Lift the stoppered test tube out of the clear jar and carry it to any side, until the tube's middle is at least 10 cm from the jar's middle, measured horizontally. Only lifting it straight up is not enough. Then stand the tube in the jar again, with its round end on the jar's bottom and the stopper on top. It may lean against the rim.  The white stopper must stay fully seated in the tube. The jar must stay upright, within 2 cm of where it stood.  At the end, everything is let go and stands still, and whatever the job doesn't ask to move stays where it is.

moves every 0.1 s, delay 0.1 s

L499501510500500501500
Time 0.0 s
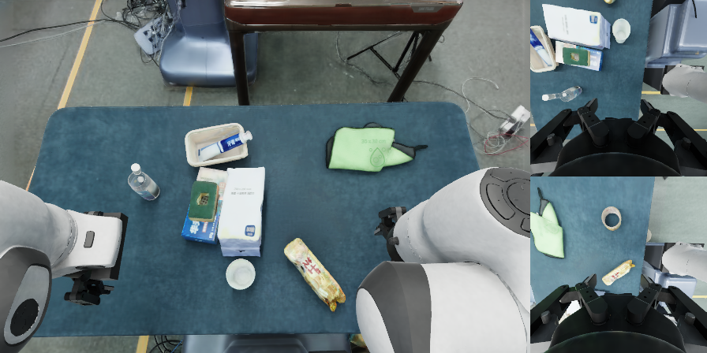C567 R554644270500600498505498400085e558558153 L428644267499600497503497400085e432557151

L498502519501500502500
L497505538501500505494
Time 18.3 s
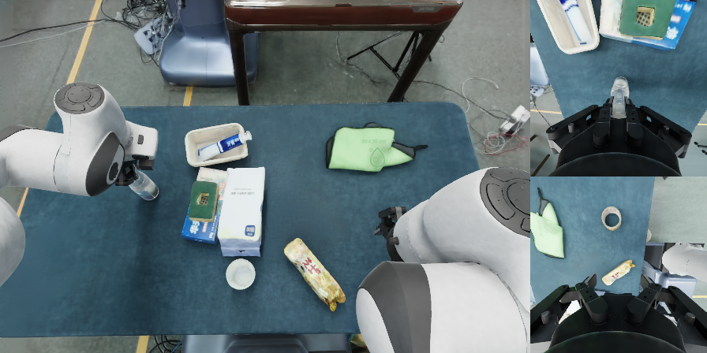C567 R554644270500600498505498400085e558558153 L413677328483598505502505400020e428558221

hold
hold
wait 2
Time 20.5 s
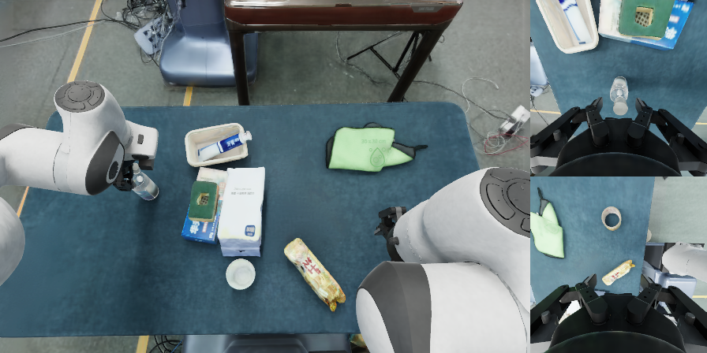C567 R554644270500600498505498400085e558558153 L413676327483598504502504400067e428557220

L512451496500500499518
L515446496501500499505
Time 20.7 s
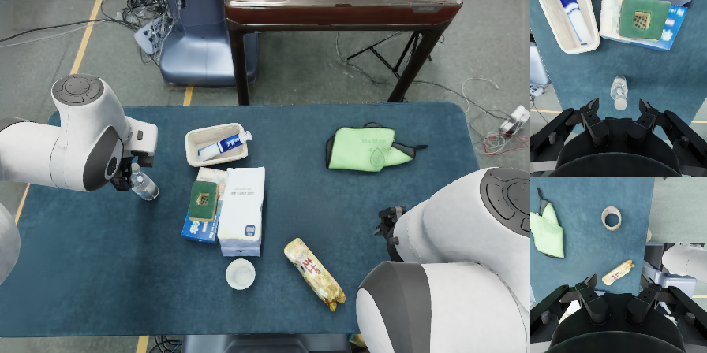C567 R554644270500600498505498400085e558558153 L414671327482598503502504400082e429556218

L516443495
L518444494
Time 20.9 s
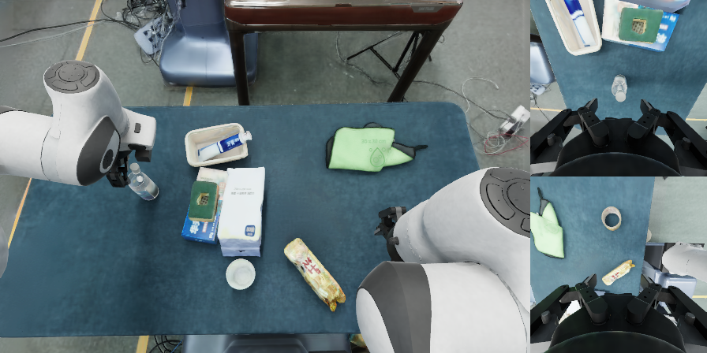C567 R554644270500600498505498400085e558558153 L415663327481598504501504400085e429555215

L517454494500499497500
L516464495500499496500
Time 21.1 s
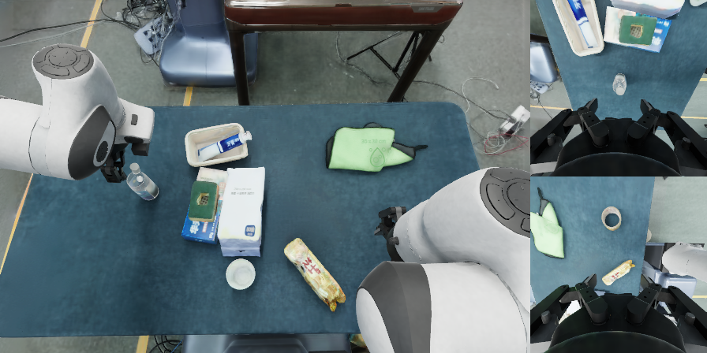C567 R554644270500600498505498400085e558558153 L417655326480598504501504400085e430554211

L513480497500499495500
L510492498500499495500
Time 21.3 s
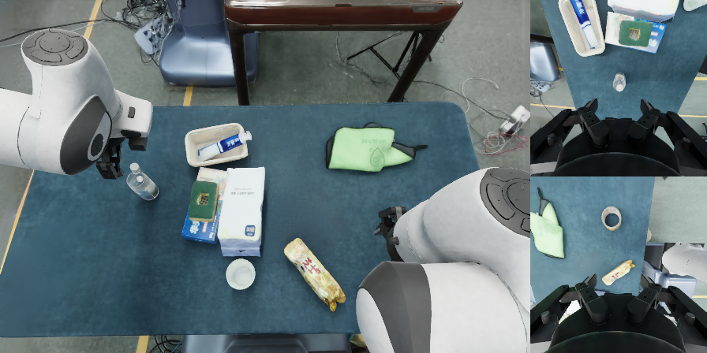C567 R554644270500600498505498400085e558558153 L418649326479598504501505400085e431553208

L509499499499499495500
L508501499499500495500
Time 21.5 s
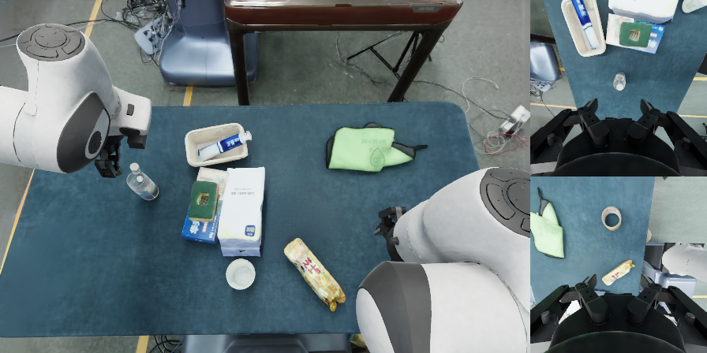C567 R554644270500600498505498400085e558558153 L418648326479598505501505400085e431552208

L509500499499500495500
L509500500500500495500
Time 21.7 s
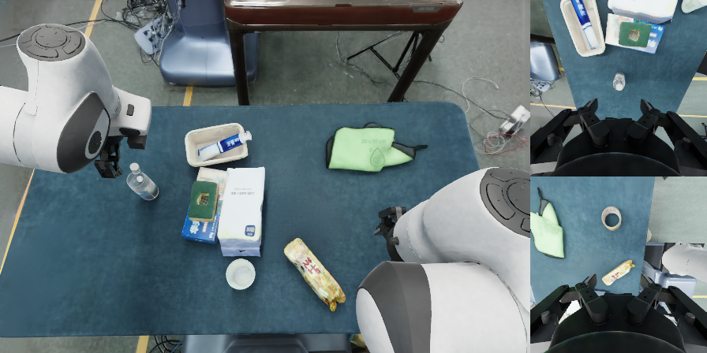C567 R554644270500600498505498400085e558558153 L418648325479598504502505400085e431552208

L507500500500500496500
L504499500
